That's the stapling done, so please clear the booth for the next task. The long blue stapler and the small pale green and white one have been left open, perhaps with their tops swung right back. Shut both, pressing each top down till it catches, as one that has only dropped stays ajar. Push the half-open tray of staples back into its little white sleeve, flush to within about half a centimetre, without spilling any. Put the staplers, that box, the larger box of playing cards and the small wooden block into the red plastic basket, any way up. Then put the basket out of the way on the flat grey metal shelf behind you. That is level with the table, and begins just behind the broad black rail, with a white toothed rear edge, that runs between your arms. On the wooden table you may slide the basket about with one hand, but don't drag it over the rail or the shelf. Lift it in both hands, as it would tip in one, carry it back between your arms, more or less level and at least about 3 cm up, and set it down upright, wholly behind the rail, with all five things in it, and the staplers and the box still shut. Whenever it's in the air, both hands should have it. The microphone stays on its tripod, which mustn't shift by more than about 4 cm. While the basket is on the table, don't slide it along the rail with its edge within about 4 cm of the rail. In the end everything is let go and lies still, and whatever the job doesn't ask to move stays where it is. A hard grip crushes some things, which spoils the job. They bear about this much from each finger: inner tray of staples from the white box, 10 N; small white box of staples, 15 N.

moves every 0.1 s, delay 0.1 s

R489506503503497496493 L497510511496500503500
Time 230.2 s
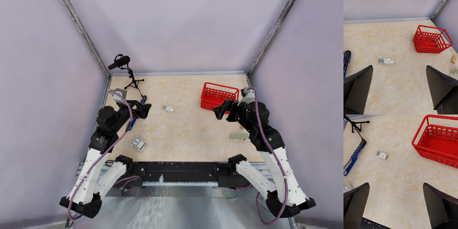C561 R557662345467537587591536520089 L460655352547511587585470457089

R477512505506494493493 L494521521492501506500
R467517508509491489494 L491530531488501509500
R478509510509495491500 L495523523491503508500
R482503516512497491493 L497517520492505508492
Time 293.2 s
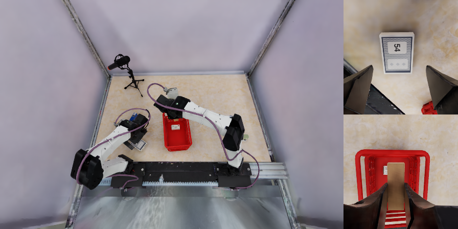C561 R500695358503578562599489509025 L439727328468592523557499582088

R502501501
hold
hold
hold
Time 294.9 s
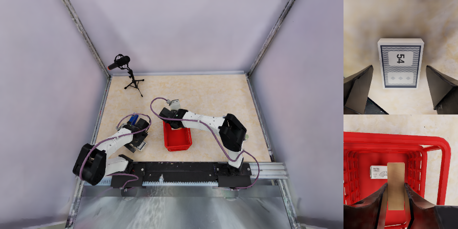C561 R504719356506578562598485510025 L438738327467592522556501583088

R497537506501500507490 L500506500
R498536504500500506490 L499506499
R494531505500500506490 L499506498
R493518506500500506490 L499505498
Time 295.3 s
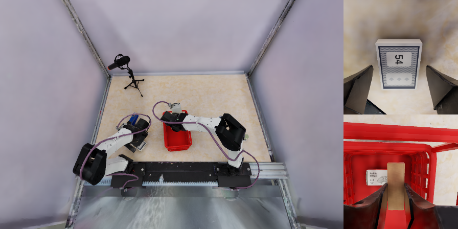C561 R506729356505578563599486509025 L438739327467592522556500583088

R493509505499500506490 L499503499
R495504504499500505490
R497503503498500504490
R498503502498500504490 L500500499500500500460
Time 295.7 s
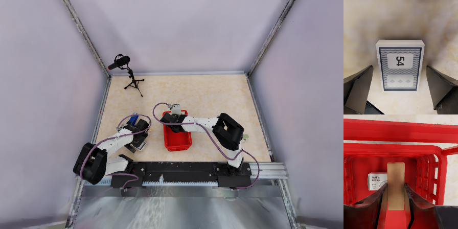C561 R504731356503577564599488509026 L438740327467592522556500583088

R499503502498500504490 L500500499500500500460
R499503502498500503490 L499500499499500500460
R500503500 L500500500500500500460
L500500499500500500460
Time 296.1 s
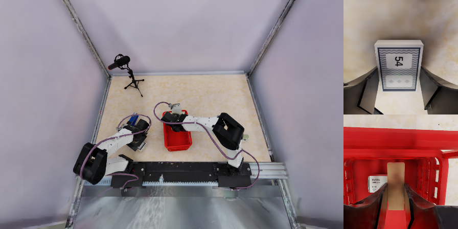C561 R504732357502578563599491509025 L438740327468592523556499583063

L500500500500500500460
R500500499500500500515 L500487500
R500499500500500500515 L500475500
R500499500501500500514 L500463500
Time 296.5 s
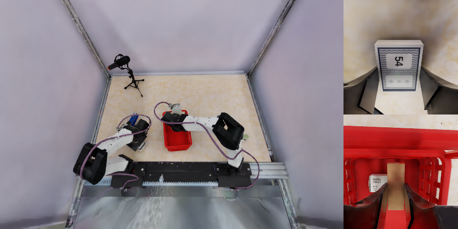C561 R504733357501578562599492509031 L438740327467592522556500583063

L502452504
R500484500 L502462503
R499468500 L500476499
R498453500 L498489496
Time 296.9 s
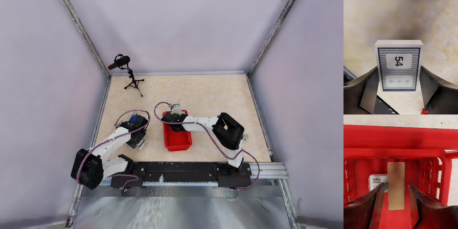C561 R504733357501579562599491509039 L439730328468592524556498583063

R496451502 L499492498
R496445502 L501492501
R499447499 L502492503
R500446497 L502493504
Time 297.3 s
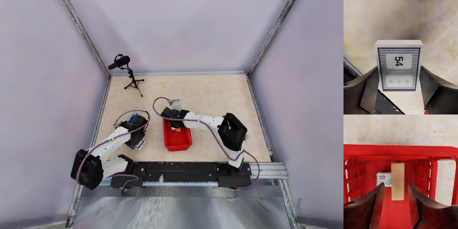C561 R502721358500578563599493509039 L438729326467592521556501583063

R501454497 L501496504
R506445495500503499500 L504477504503506502490
R512438492500504498500 L508457504504513504490
R524446490501510499506 L510445505506517505490
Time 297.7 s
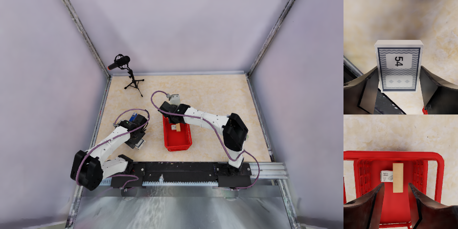C561 R502709359501578562599492509039 L439725327468592523557499582063

R536462488502515500506 L508445503506518507490
R549482485502519498505 L501456498503516510490
R554491487502522498506 L504463496500516511490
R556495490502524498505 L510465499500517511490
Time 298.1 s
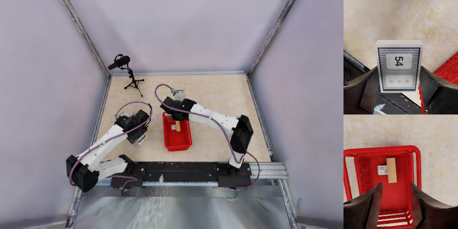C561 R508699356505578562600494500046 L445708330473589536570493571063

R552495493503524499500 L514470501500517510490
R552493495504524499505 L522477502500517509490
R552492494505524499505 L528484503499516507490
R551493494505523499500 L532487503499516506490
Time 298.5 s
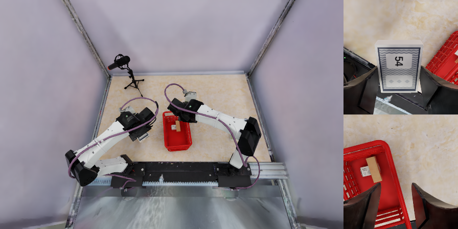C561 R521699353516579560598494481052 L452697329475587542582496557063

R552493493504523498506 L537493505499515504490
R552493493504524498505 L540497505498514503490
R551494492504523498500 L542501505498514502490
R552496491504523498505 L545503505497514502490
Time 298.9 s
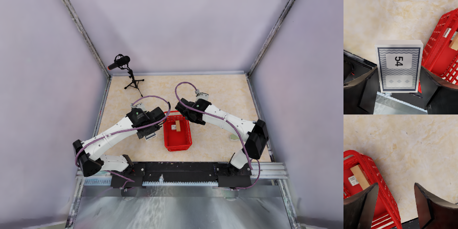C561 R533698352527578557592497462059 L463694330480588544590499544063

R553496490503523498505 L548504505497514500490
R552496490503523498500 L549503504496514499490
R551497489503523498505 L551504504496515498490
R551499488502522497505 L553504503496515497490
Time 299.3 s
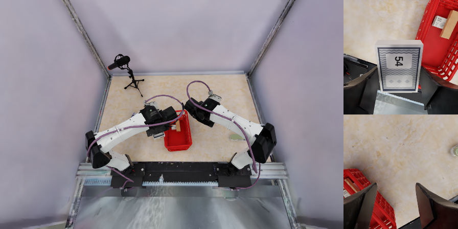C561 R545698350536578551583499444064 L476694331483589543594503533063

R550499487502521497500 L553504503496515497490
R550500486501521497505 L555505503495515497490
R549501485501521498500 L555505502495516497490
R548502484500521498500 L554505502495516497490
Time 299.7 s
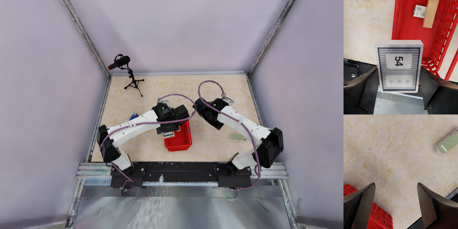C561 R558699347544578544570501428071 L490694333489590541598502520063

R549505483499522499516 L539505500497512497490
R549507480498522501516 L524505499498508498490
R542508481497519501512 L512505498499505498490
R539510479496519503500 L508503499499503499490
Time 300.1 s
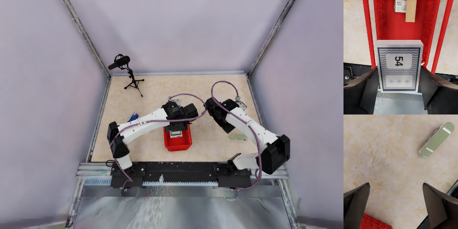C561 R572701344551579534553502415088 L499695333494592540599501511063

R537511479496520504500 L508504499499503499490
R532512481495518504500 L508504499499502498490
R534513481496518505500 L508504499
R533513481496518506500 L507503500
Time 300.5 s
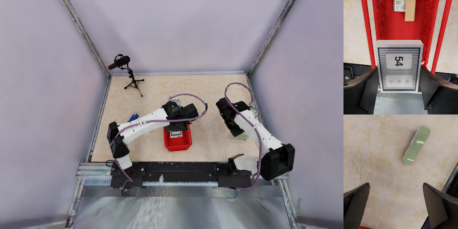C561 R584704339554581521534502406088 L500695333495592539600501510063

R529513482496515505500 L504503500
R530515483496516505500 L502502501
R527517486496514506500
R524517487496513506500
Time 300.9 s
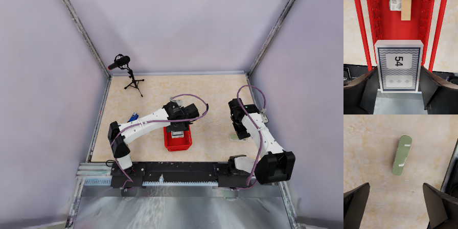C561 R596709334552585508513502401088 L502695333497592539600500508063

R517519493497511505500
R506520499498507504500
R501521503498506503500
R501520503498506503500
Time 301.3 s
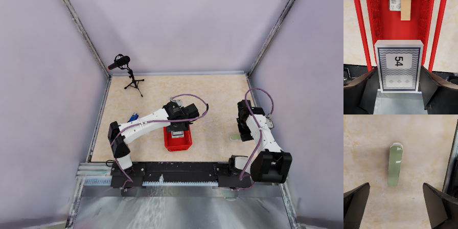C561 R601714332550587501502500400088 L502695333497592539600500508063

R502516502499507502500
R502513501500507502500
R501511500499507502500
R501511500499507502500
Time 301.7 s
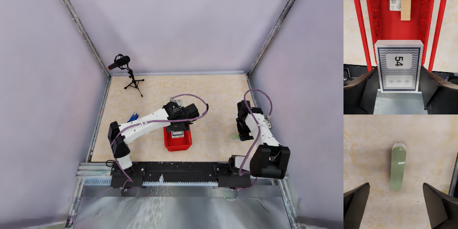C561 R601718334548588499499500400088 L502695333497592539600500508063

R501511499499507501500
R501511498499506501500
R500508497499505501500
R500505496498504501500
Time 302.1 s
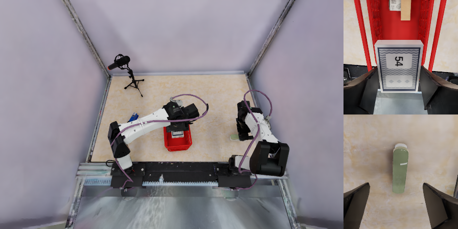C561 R602721335547588498495501400088 L502695333497592539600500508063

R500503496498504501500
R500502495498503501500
R500502495498503501500
R500501495498503500500
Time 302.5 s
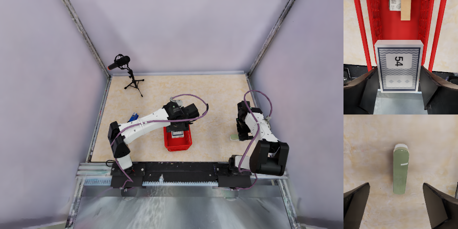C561 R602721336547588498494501400088 L502695333497592539600500508063

R499501495498503500500
R499501496498502500500
R499500496
R500500496
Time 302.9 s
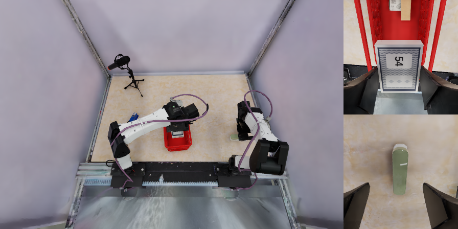C561 R602722335546588496491501400088 L502695333497592539600500508063

R500499497
hold
hold
hold
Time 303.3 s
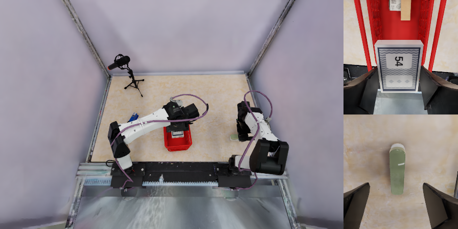C561 R602722334546588495491499400088 L502695333497592539600500508063

hold
hold
R501511501500500500481 L500515500
R502523500500500500481 L501530500500501501490
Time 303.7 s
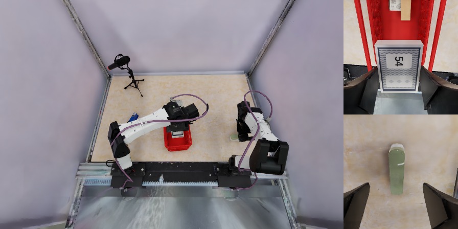C561 R602722334546588495491499400084 L502695333497592539600500508063

R502532500500500500485 L501541500
R503535502 L502546501
R503532507503500499500 L506544503502501497490
R503528510505500499500 L508542504503501496490
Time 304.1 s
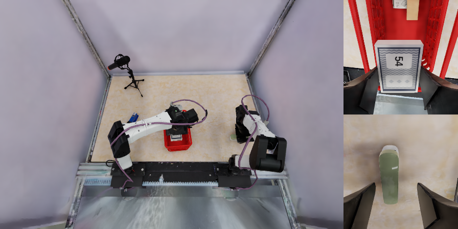C561 R602730331546588491490495401069 L500707332493593537600505508063

R502522510505500499500 L508542504503501495490
R502518510505500499500 L509543505503501495490
R502514510504500499500 L508543505503501496490
R502510508503499500500 L508546504502501496490
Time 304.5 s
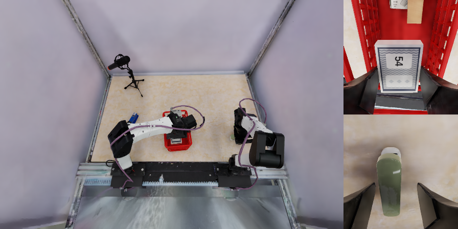C561 R602737332546588492490496401069 L500720332493593537600504509063

R502506506 L508548504502501497490
R502503505 L507541504502501497490
R501503503 L506533504502501497490
R501503502 L506526504502501496490
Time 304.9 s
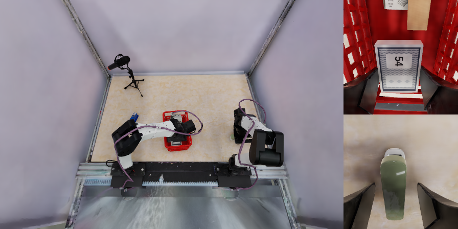C561 R602738334546588494490498401069 L500733332493593537600504509063

R501503502 L505517503502501497490
R501502501 L503512502
L502508501
L500505500
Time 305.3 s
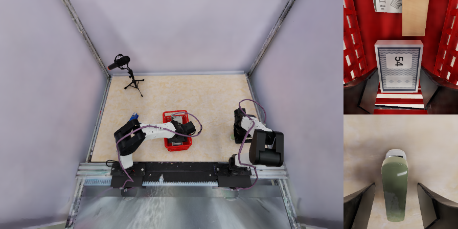C561 R603739334546588495490499400069 L502737333496592538600501508063

R499501500500500500460 L499505500
R499501500500500500460 L498505499
R499501500500501500460 L497505500
R499500500500501500469 L497504499
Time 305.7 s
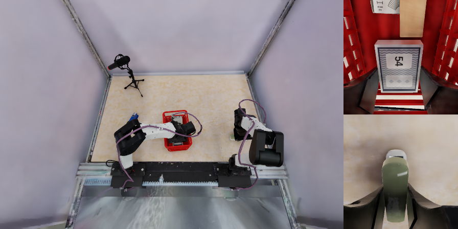C561 R603739334546588495491499400031 L502738333497592539600500508063

R499500500500501500470 L499502500
R499500500500500500471
R500500499500500500471
R500492499 L500500500500500500514
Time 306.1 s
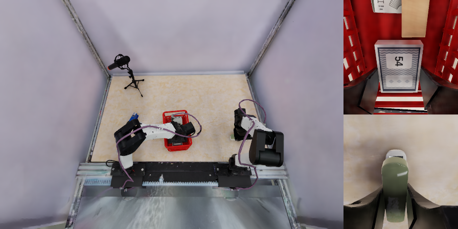C561 R603739334546588495491499400030 L501739333496592539600501508063

R500484499 L500499500500500500507
R498470500500498499490 L499499500500500500507
R497455502501496499490 L499499500
R496444505502494498490
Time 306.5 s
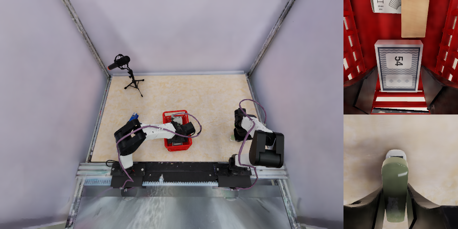C561 R602736333546589494491498400030 L502739333497592539600501507071

R496455503501494498490
R491458498499488496490 L500477500
R487459494497481493490 L500454500
R482452497498475491490 L500432500
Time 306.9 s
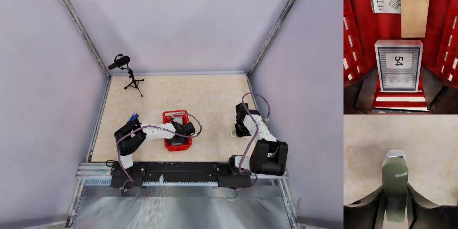C561 R600724335546589500497501400030 L501738333496592538600502507071

R483445500501473489490 L503415501
R486451499501475489490 L500417500
R488459496499478489490 L493428497
R488465496499480490490 L488441494499499503500
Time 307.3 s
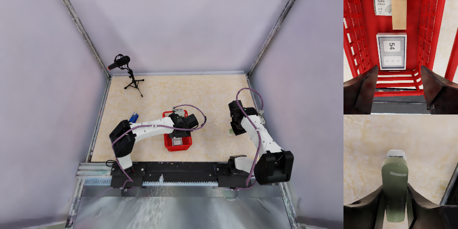C561 R591712336549586514523503403030 L505717335500591540600497507071

R494473497499486491490 L487460494498499504500
R490473499501485492490 L479462499499501503500
R485472499502484492490 L471463504500502502500
R482471501503483493490 L470463507501503500500
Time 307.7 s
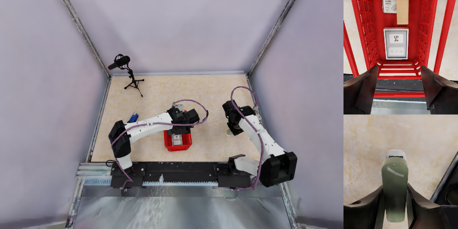C561 R586707335549585519538499408030 L503707334497592539600501506071

R478472502504483494490 L465463513502504498500
R479476502504485494490 L462469515503506497500
R475477501504484494490 L457477516502508498500
R484481503505489495490 L467487509501507499500
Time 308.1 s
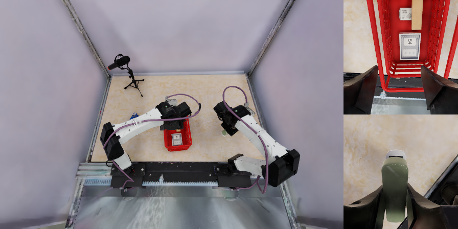C561 R576702334546584529556498417030 L492699338497591541600501504071

R483481503505490496490 L470492509500509499518
R481481504505489497490 L473494511501510498518
R472480504505485497490 L466495515501510497514
R479482505506489497490 L474492512501508496500
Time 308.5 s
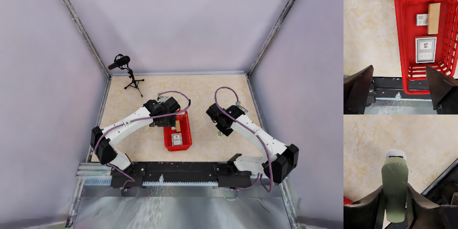C561 R568700333542584535567497426030 L480698342497591541600504499088

R479483504505490497490 L476490513502509495500
R477483504505489497490 L476493513502511496500
R469481505505485497490 L469496516502511496500
R477483505505489498490 L476495513502509496500
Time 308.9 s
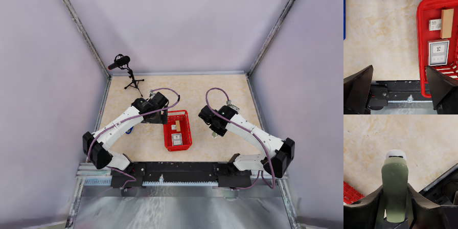C561 R559699333537583540577496436030 L469697347499591542600503494088

R477484505505489498490 L478494513503510495500
R475484505504488498490 L478495515503511495500
R465483504504484498490 L471497517503512495500
R474485505504487498490 L478496515503509496500
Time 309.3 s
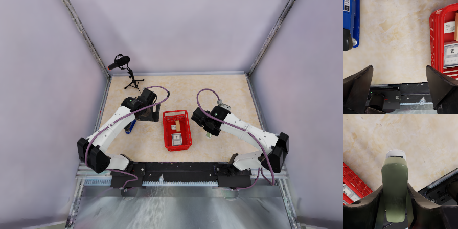C561 R550697333532584544584496446030 L459697351502591542599503489088

R473486504503486497490 L481496515504511495500
R471486504502485497490 L480498516504513495500
R460485504502482498490 L472501519505513495500
R470487504502486498490 L479499516505510495500
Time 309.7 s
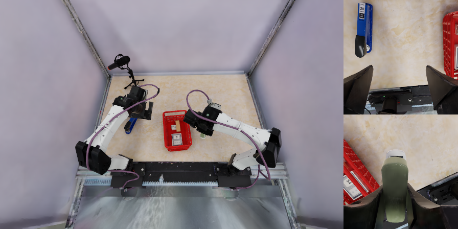C561 R541696333528584547590494458030 L448698355504591541599503484088

R470489503501486498490 L482502516506511495500
R467488503500485499490 L483505517506512495500
R457488501499482499490 L475509520506512494500
R466490500499485499490 L481505518506510495500
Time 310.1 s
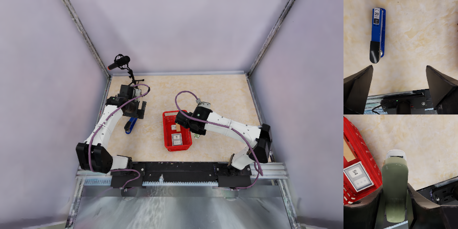C561 R531695333524584549595490470030 L438701358507591541598502479088

R466491499498485500490 L485509520506511495500
R464491498497484500490 L487516522505512495500
R458489499497482500490 L483522522504511495500
R464490498498485500490 L485518519504509495500
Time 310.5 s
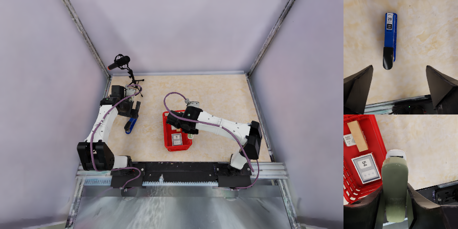C561 R521695333520585549598488483030 L430705362510590543597502474088

R471492497498486499490 L496516518506508496500
R476490497498488500490 L504514518506507495500
R476489497498488500490 L507516517506506495500
R479490497498489500490 L506515516505504495500
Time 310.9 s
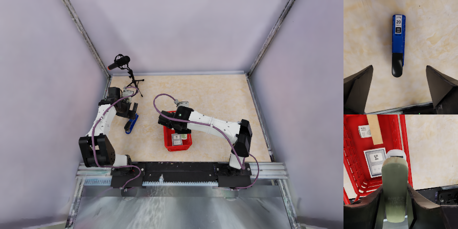C561 R511696333515586548599486494030 L425712365512590542595501470088

R484491496499491500490 L505513515505503496500
R488490496499492500490 L504508514505502496500
R489489497500493500490 L504507513504502496500
R488489497500493500490 L504507512504502495500
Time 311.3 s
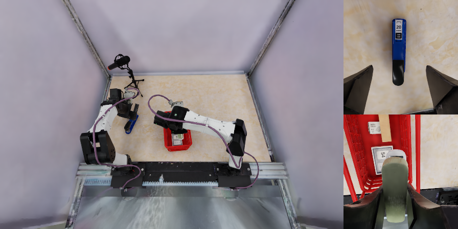C561 R507696332513587547599485501030 L425716367513589543595502468088

R488490497500493500490 L504507511503502495500
R489491497499493500490 L505508510503502495500
R492491497500494500490 L505505509503502496500
R495490498500495501490 L506502507504502496500
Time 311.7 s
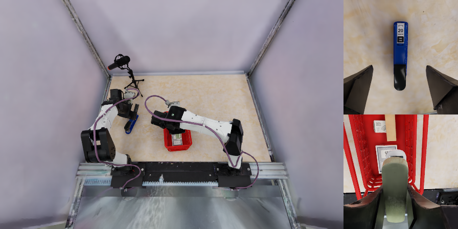C561 R503696332512588547599484505030 L425719368513589543595502468088

R497490497501496501490 L506499507503502495500
R498489498501497501490 L506498506503502495500
R498489498501497501490 L506498506503502495500
R498489498501497501490 L506498506503502496500
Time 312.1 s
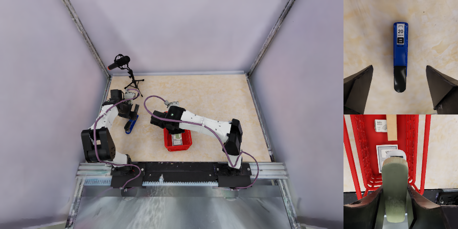C561 R503696332512588546598484506030 L425720368514589543595501468088

R498491498 L505498506503501496500
R499494499 L504498504502501497500
R500497500 L503499502
R501497501
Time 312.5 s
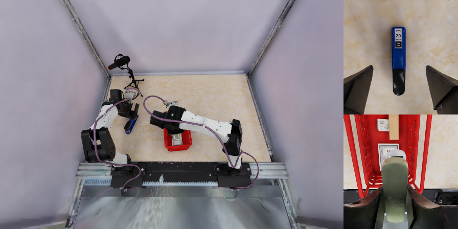C561 R503694331510588547598484508030 L426719370517588545594499467088

R500498501
hold
hold
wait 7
R503513502500501502490 L498512500500499501475
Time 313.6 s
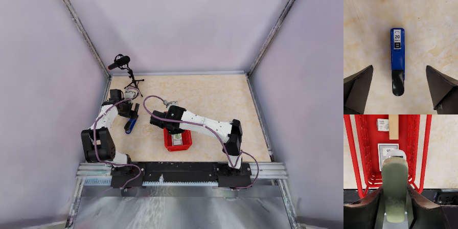C561 R503694331510588547598484509030 L427719370518587545594498466088

R505528503500501504490 L498522500500500501475
R508542504500500505490 L497532500500500501481
R504536505500500505490 L497526501
R497537507500500506490 L496520505
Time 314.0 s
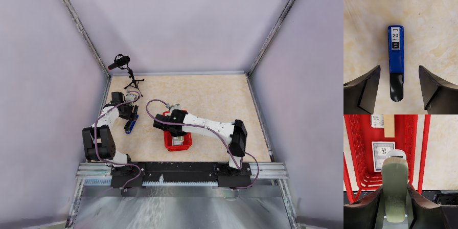C561 R507701330511588547598483509030 L427726368518589543594497466064

R493540507500500506490 L496517508504500501500
R497549504500500504490 L497520509504500501500
R498540503499500503490 L497517506
R497540504499500504490 L498513505
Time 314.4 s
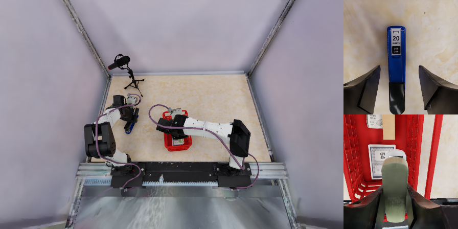C561 R507712331510588547598484509030 L426733368518589543594497467064

R497541505500501505490 L498507506504500501500
R501551504499501504490 L498507507504500501500
R501541502 L498506505
R497533503499500503490 L498504504
